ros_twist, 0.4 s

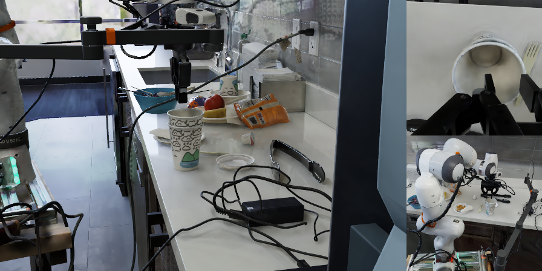R 378 -324 175, 1 -2 -100, 21 98 -2, 34. Camera -111 -1482 424, 41 87 -26, 90 -43 -1

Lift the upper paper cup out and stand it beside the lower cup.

twist: {linear: {x: 0.001, y: -0.003, z: -0.001}, angular: {x: 0.01, y: 0.01, z: -0.02}}
gripper: {position: 0.035}
